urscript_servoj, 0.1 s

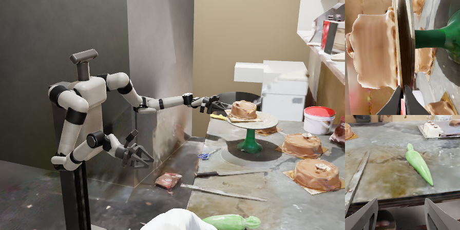R joints 12 20 30 -145 25 55 -16, 558 -310 190, 97 10 -23, 10 -99 0, 49. L joints -7 40 26 -88 -43 -36 -24, 637 439 186, 96 -22 -17, -16 4 -99, 4. Torso joints 640. Base. Camera 1191 -1469 871, -39 85 -34, 91 42 0
servoj([0.2132, 0.3471, 0.5185, -2.5239, 0.4411, 0.9680, -0.2769]) # right
rq_move(116) # right
servoj([-0.1188, 0.6946, 0.4589, -1.5389, -0.7516, -0.6361, -0.4138]) # left
rq_move(244) # left
set_torso([0.640])
set_base([0.000, 0.000, 0.0000])

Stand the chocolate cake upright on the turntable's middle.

rq_move(113) # right
servoj([-0.1722, 0.6876, 0.4178, -1.4822, -0.7830, -0.6347, -0.3987]) # left
rq_move(254) # left
